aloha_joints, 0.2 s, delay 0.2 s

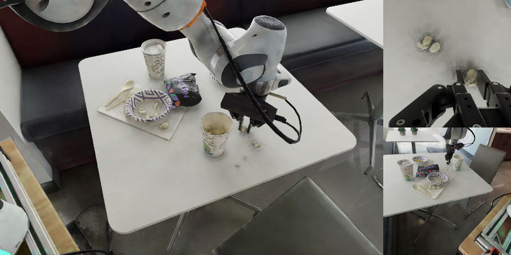R joints -10 48 -2 -93 3 142 -37, 671 -140 17, 0 0 -100, -38 92 0, 24. Camera 185 -433 637, 44 49 -75, 75 -66 0
[-0.180, 0.839, -0.031, -1.617, 0.048, 2.477, -0.641, 0.27]

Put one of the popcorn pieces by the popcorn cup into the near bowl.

[-0.176, 0.784, -0.036, -1.646, 0.046, 2.453, -0.638, 0.27]
